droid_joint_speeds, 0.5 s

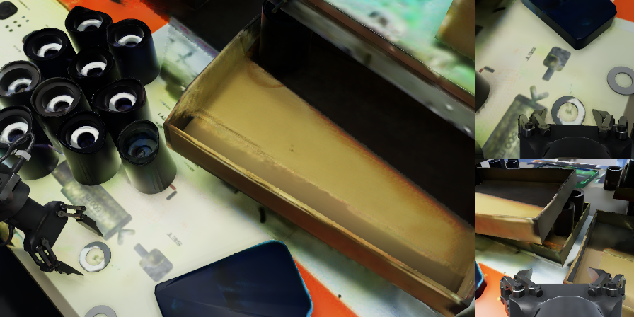R joints 78 -48 -106 108 31 -33 -46, 405 -447 184, 73 31 -61, 37 -93 -3, 89. L joints 23 -16 63 -120 -34 25 7, 239 149 20, 18 -49 -85, -94 -35 0, 75. Camera 199 -221 816, 39 31 -87, 63 -78 0

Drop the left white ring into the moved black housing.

[0.00, 0.00, 0.00, 0.00, 0.00, 0.00, 0.00, 0.00, 0.01, -0.03, 0.01, 0.05, 0.01, -0.03, -0.01, 0.36]
